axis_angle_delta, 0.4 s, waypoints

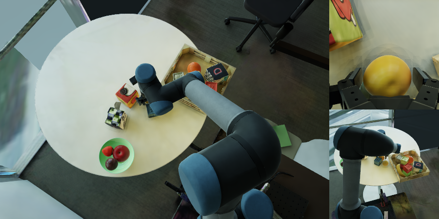R 580 -199 26, 0 0 -100, -38 -92 0, 70. Camera 351 57 983, 14 -24 -96, -86 -51 1

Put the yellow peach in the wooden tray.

position: 0.0 0.0 0.3; rotation: 0.89 0.45 0.00 0.1; gripper: 1.7
